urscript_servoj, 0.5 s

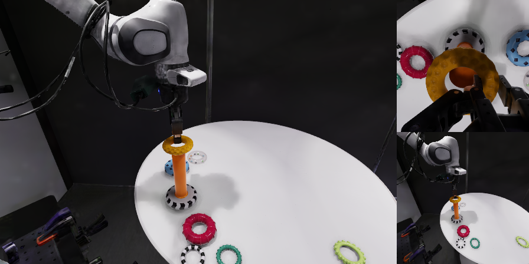R joints -1 2 -5 -130 0 132 31, 518 -56 222, 0 -1 -100, 58 81 -1, 25. Camera 188 -487 535, 61 63 -48, 71 -70 -1
servoj([-0.0107, 0.0296, -0.0943, -2.2722, -0.0046, 2.3007, 0.5355])
rq_move(181)

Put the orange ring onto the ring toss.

servoj([-0.0110, 0.0403, -0.0940, -2.2969, 0.0022, 2.3443, 0.5315])
rq_move(254)
